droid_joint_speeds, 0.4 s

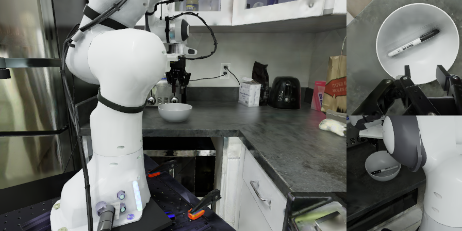R joints 17 15 26 -114 -9 129 31, 445 398 141, 0 0 -100, -26 96 0, 45. Camera -149 -447 298, 54 80 -26, 83 -56 0

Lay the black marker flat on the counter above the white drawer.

[0.18, 0.04, -0.17, -0.13, -0.11, 0.18, 1.17, 0.49]
